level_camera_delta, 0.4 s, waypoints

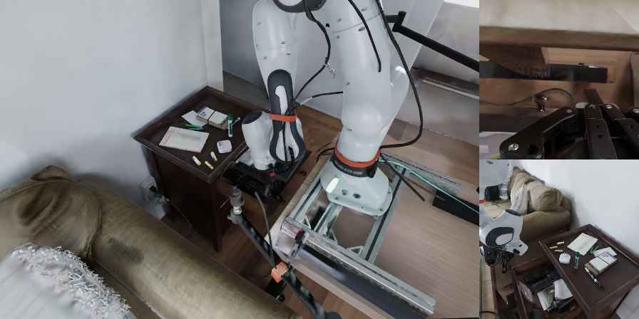R 147 847 597, 32 92 -24, -55 -2 -83, 0. Camera 1090, 0 73 69, 100 0 0

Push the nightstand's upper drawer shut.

R472540515505504503500
